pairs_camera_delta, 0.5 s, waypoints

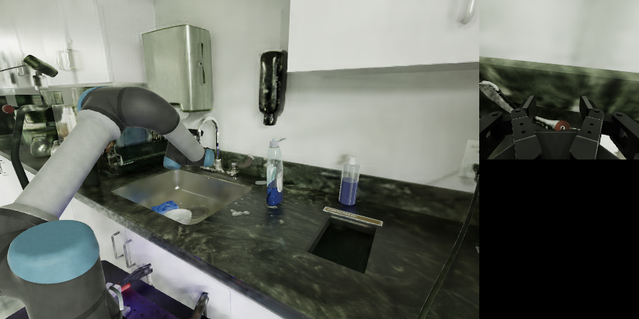R -190 -30 1294, 38 32 87, 90 12 -43, 55. Camera 410, -1 -96 -28

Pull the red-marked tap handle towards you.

position x=-10 y=+6 z=-21 rotation rx=-0.4 ry=-4.4 rz=-1.2 grip=-1
